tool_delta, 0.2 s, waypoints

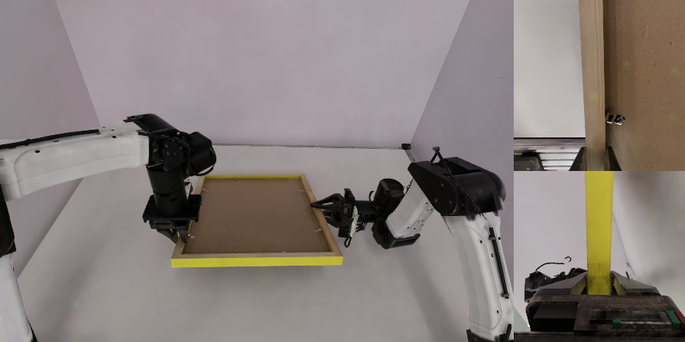R 159 604 548, -100 0 4, -1 94 -33, 21. L -152 533 404, 2 100 -7, 100 -2 1, 15. Camera 688, 1 65 76, 100 -1 0

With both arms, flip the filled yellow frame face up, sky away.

R492501502499496502479 L501497502502500500485
